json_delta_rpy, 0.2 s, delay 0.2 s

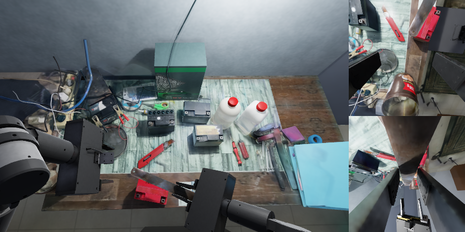R 420 52 175, 26 66 -70, -93 38 1, 27. L 490 258 237, 2 -18 -98, -100 -8 -1, 86. Camera 403 74 773, 41 -1 -91, -1 -100 1

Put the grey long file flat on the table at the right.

{"right": {"position": {"x": 1.3, "y": -1.2, "z": 1.1}, "rotation": {"roll": 0.0, "pitch": -0.1, "yaw": -0.5}, "grip": 0.00}}
